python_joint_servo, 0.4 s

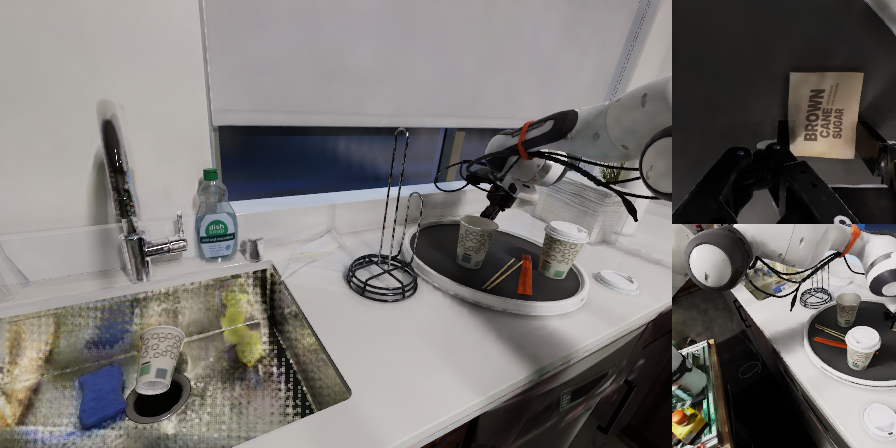R joints -10 61 -14 -57 29 126 118, 801 -210 30, 23 14 -96, 50 -86 -1, 50. Camera 112 534 421, 85 -34 -40, -34 -94 7
arm.servo_j([-0.173, 1.061, -0.239, -0.997, 0.510, 2.199, 2.063])
arm.gripper.move(0.050)

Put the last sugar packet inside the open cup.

arm.servo_j([-0.165, 1.011, -0.253, -1.005, 0.487, 2.145, 2.060])
arm.gripper.move(0.034)
